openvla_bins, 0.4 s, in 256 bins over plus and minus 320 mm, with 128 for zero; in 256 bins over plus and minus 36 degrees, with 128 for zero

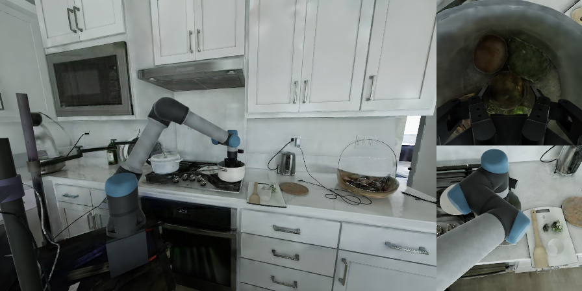R 103 190 1086, 1 99 16, 72 11 -69, 55. Camera 465, -1 -99 -16

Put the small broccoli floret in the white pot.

128 120 127 128 128 128 166
